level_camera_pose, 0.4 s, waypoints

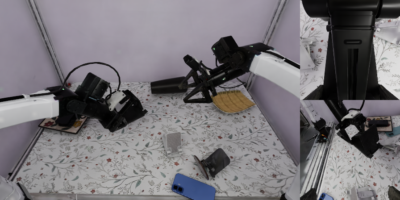R 112 371 476, -88 46 -9, -2 16 99, 94. L -126 497 478, 46 78 44, 62 8 -78, 71. Camera 668, -1 65 76, 100 1 0
R528593369412546491498516599094 L469624370546578544562508422071

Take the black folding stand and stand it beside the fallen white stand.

R552604358420560497534548581095 L461637372523572565593504463030
